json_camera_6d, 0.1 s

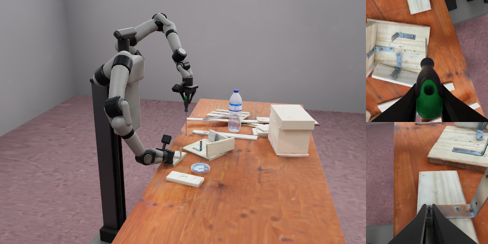R -63 175 1903, 39 2 92, 91 17 -38, 7. L 24 -113 1954, 0 94 34, -79 -21 58, 24. Camera 847, 0 -94 -34
{"right": {"position": [-0.063, 0.175, 1.903], "rotation": [0.165, -0.985, -0.052, 0.907, 0.172, -0.385], "gripper": 0.007}, "left": {"position": [0.024, -0.113, 1.954], "rotation": [-0.617, 0.268, -0.740, -0.787, -0.214, 0.578], "gripper": 0.024}}

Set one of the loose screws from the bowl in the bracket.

{"right": {"position": [-0.063, 0.175, 1.903], "rotation": [0.169, -0.984, -0.058, 0.909, 0.179, -0.375], "gripper": 0.018}, "left": {"position": [0.024, -0.113, 1.953], "rotation": [-0.615, 0.269, -0.741, -0.788, -0.213, 0.577], "gripper": 0.013}}
